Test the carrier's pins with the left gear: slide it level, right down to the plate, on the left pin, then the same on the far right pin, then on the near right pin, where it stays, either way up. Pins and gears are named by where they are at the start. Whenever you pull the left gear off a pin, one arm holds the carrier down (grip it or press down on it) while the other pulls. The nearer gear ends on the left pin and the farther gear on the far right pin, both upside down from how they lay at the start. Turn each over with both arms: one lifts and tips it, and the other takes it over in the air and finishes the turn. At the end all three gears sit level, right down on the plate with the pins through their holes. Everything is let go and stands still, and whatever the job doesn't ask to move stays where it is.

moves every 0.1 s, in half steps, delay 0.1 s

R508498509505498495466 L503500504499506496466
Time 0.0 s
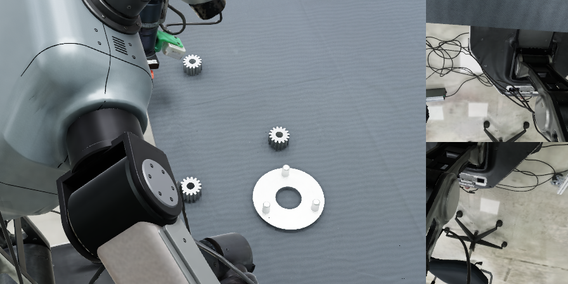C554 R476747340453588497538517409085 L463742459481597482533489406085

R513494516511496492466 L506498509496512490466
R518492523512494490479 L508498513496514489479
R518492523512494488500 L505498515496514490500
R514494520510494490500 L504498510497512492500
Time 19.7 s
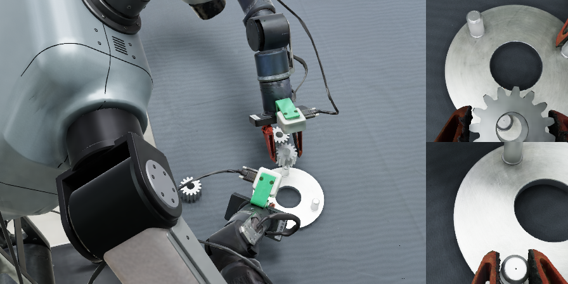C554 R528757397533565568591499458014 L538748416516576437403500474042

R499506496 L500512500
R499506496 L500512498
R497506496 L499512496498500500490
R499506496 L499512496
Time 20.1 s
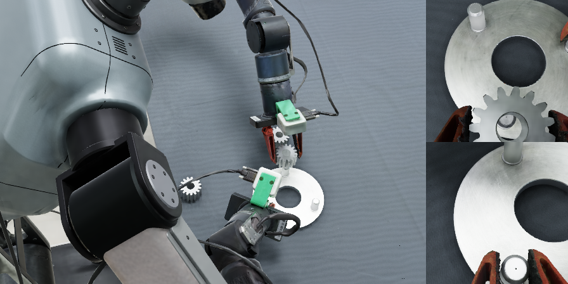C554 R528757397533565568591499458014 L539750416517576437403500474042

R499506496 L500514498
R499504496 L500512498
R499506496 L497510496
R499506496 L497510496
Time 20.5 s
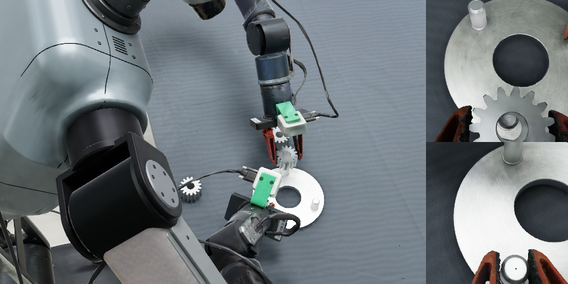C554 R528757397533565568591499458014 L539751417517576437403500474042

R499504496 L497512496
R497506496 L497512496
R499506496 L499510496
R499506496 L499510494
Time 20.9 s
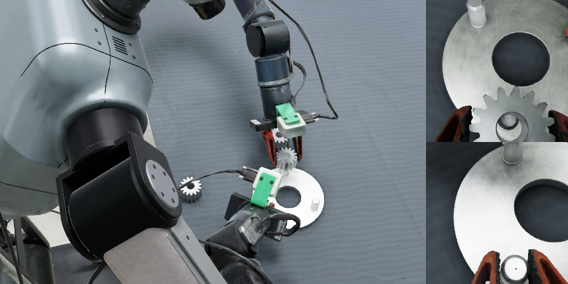C554 R528757397533565568591499458014 L539752417517576437403500474042

R499506496 L499510494
R499506496 L497512494
R499504496 L497512496
R497506496 L500514498
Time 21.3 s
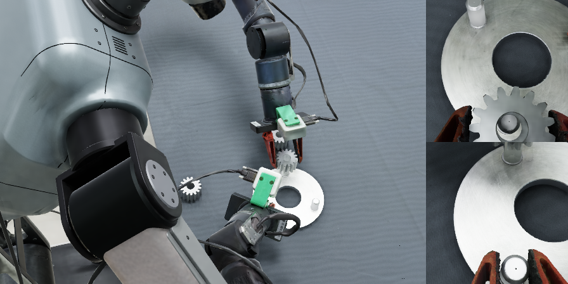C554 R528757397533565568591499458014 L539753416517575437403500474042

R498506498 L499514496
R499506496 L498514498
R499506496 L498514500
R499506496 L498514498
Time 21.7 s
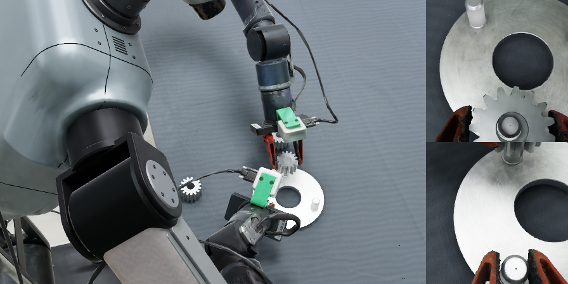C554 R528757397533565568591499458014 L539754416517575436403500474042

R499506496 L498514498
R499506496 L498516498
R499506496 L498514498
R499506496 L498512498
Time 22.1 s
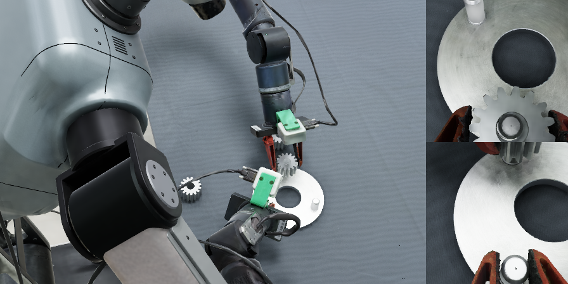C554 R528757397533565568591499458014 L539756416517575436403500474042

R499506496 L498512498
R499506496 L498514498
R499506496 L498514498
R499504496 L498514498
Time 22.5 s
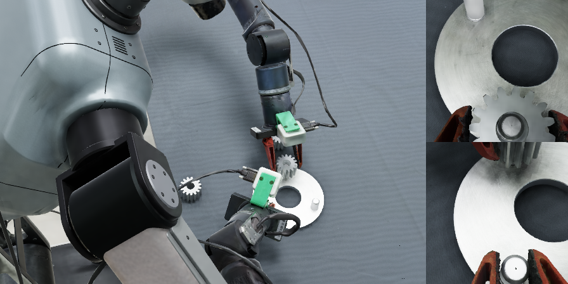C554 R528757397533565568591499458014 L539757416517575436403500474042

R499504496 L498514498
R499506496 L498512498
R499504496 L498512498
R499504496 L498512498
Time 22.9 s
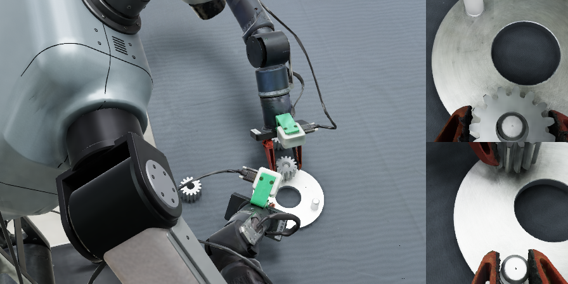C554 R528757397533565568591499458014 L540758416517575436403500474042

R499506496 L496514499
R499504496 L496512499
R499504496 L498508500
R499504496 L500502500
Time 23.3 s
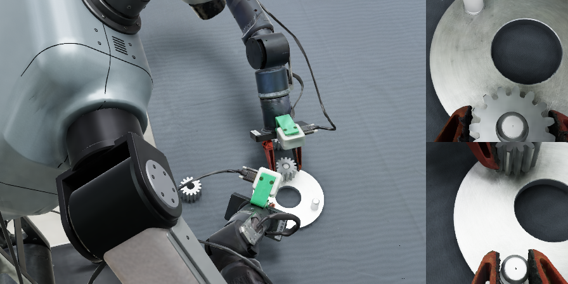C554 R528757397533565568591499458014 L540759416517575436403500474042

R499504496
R499504496
R500504498 L500504502
R500504498 L500504502
R499504496
R499506496
R499504496
R499504496
R498504498
R499506496 L498490502
R499504496 L497478505
R499506496 L501462504
R499504496 L500450502
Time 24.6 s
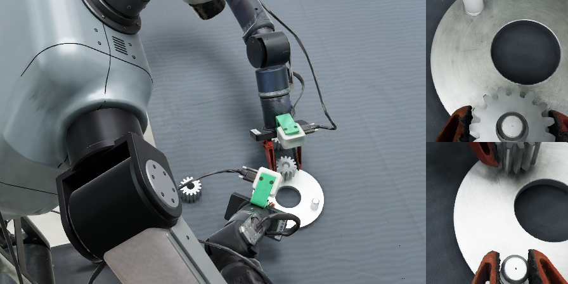C554 R528757398533565568591499458014 L539756416516576437403499474042

R499504496 L500450502
R499504496 L500454502
R499504496 L507470491
R499504496 L512482478
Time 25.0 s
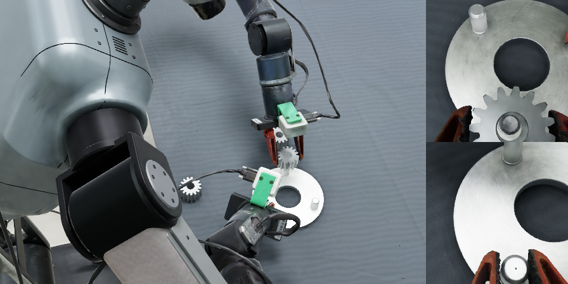C554 R528757398533565568591499458014 L540749416517576437403500474042

R499504496 L515490471
R499504496 L517488467498504498490
R499504496 L519490468
R499504496 L517490469
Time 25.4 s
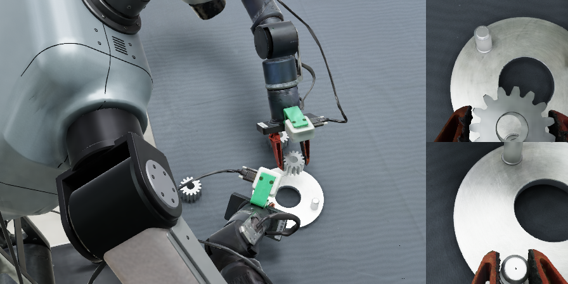C554 R528757398533565568591499458014 L543749411516576437403499474042

R499504496 L517490469
R499504496 L513490471
R499504496 L514490473
R499504496 L514490475
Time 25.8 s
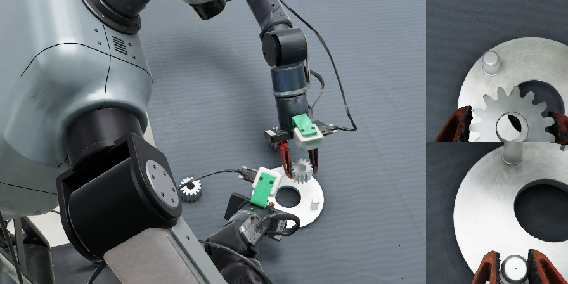C554 R528757398533565568591499458014 L546748407516576437403499475042

R499504496 L514490475498502498490
R499504496 L512490476
R499504496 L510492478
R499504496 L509490480
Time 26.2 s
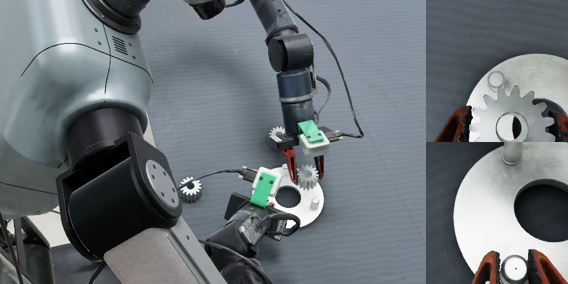C554 R528757398533565568591499458014 L548748403516576437403500475042

R499504496 L507490483
R499504496 L507490483
R499504496 L508492485500502498490
R499504496 L508492487
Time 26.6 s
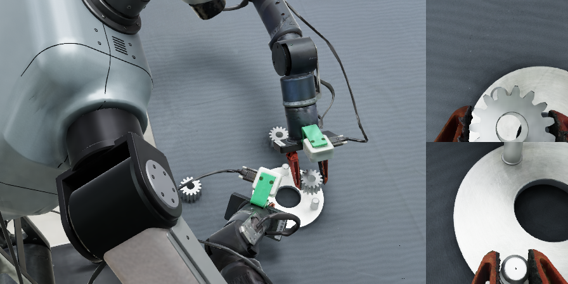C554 R528757398533565568591499458014 L549748401516576437403500476042

R499504496 L508492488
R499504496 L506492489
R499506496 L504492489
R499504496 L504492489
